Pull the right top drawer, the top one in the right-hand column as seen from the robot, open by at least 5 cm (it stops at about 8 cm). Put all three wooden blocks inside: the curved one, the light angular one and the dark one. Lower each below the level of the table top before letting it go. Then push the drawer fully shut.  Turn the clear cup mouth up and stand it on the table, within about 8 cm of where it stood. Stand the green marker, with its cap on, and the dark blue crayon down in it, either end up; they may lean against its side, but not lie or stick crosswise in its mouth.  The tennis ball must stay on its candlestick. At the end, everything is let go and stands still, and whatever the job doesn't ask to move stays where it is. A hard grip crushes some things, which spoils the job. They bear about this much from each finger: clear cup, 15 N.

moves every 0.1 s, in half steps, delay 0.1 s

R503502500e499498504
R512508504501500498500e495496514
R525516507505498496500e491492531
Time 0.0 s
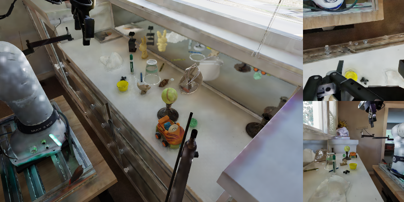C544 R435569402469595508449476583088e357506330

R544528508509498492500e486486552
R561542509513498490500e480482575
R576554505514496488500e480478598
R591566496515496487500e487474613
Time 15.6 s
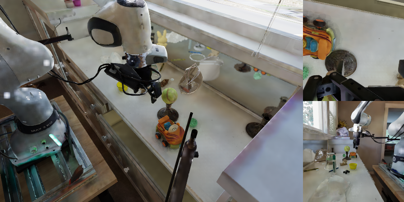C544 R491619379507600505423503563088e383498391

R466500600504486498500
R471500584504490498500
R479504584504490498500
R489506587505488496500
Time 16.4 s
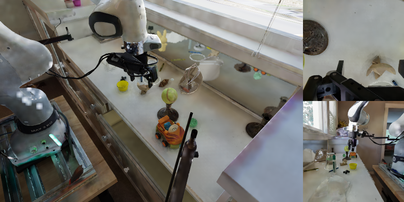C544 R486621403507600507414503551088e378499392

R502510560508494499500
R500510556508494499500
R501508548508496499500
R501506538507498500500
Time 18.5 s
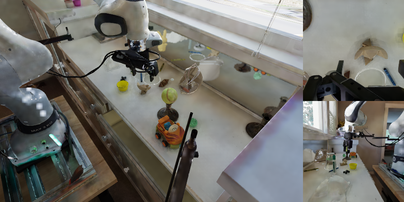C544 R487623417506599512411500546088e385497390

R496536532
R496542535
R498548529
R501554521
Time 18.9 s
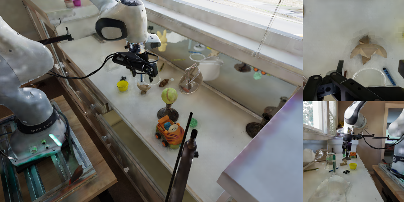C544 R486628422507599511411501546088e389497390

R505556514
R504556511
R504544511
R504532508
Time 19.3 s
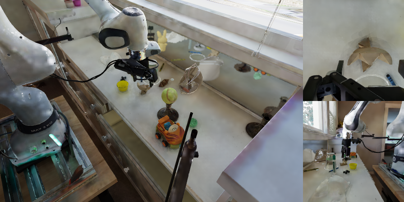C544 R487638424507599511412501547088e400497388

R506516505
R503508502
R502504501
hold
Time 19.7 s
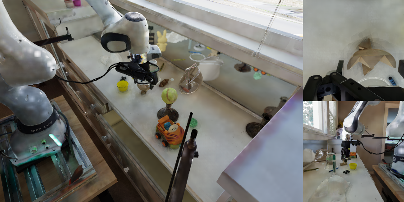C544 R487640425506599512412500547088e405497388

R503500500500496497460
R504500498500496497460
R502500497498496499460
R500502497498496499460
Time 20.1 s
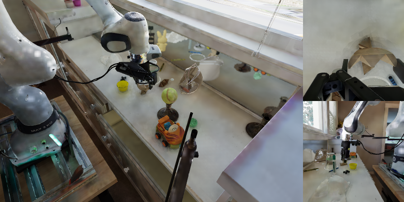C544 R487640425507599512412500547075e405497388

R498502496498496499460
R498502496498498499460
R498502496498500499460
R498502496
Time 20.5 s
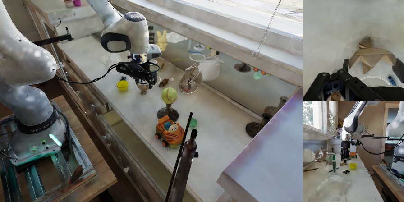C544 R487640425507599512411500546074e405497388

R498502496
R500502497
R498502496
R498486496
R499472494
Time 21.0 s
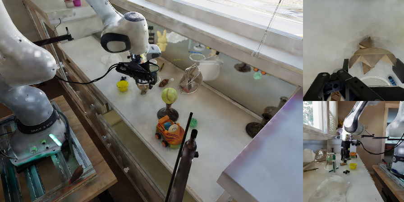C544 R487640425507599512411501546074e404497387

R502460494
R497454498
R497436485502502507490
R501416468500502507490
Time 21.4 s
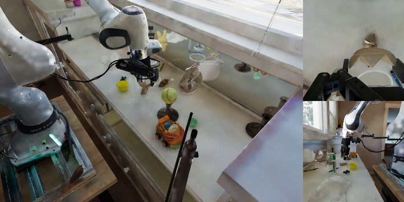C544 R489634423510599512411504545074e400496385

R503432472498500506490
R502450481
R492478491
R485494493496498505490
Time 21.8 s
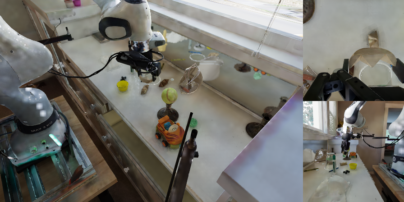C544 R492625420510599513411503546074e392496385

R485502493497500508490
R484504491498500509490
R489504492500500507490
R495502494
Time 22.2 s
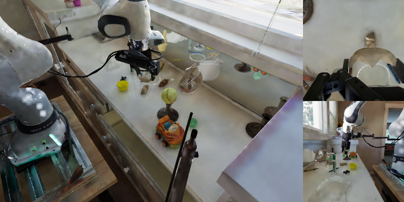C544 R490624420508599512411502545074e390496386

hold
hold
hold
hold
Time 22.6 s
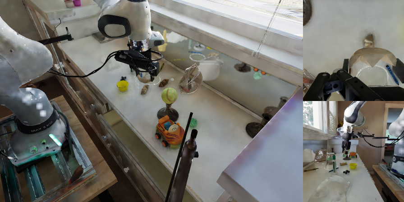C544 R489624419507599512411501545074e390496386

hold
R499500472504502498490
R496500442508504499490
R491502423510506497490
R483504409510506497490
R476506409510506497490
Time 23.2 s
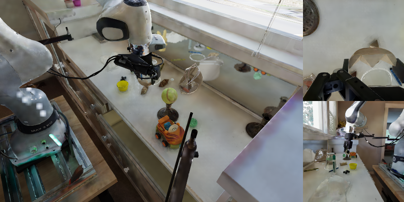C544 R490624412507598516412499547074e389496386

R473508407510506497490
R475506428507504498490
R475508428507504498490
R473510424508504499490
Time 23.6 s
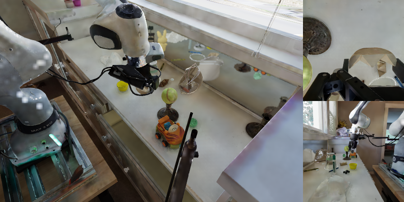C544 R489624398509597522413497550074e386495384

R470512414508506499490
R473514437506504499490
R474516435506506499490
R473518429507506500490
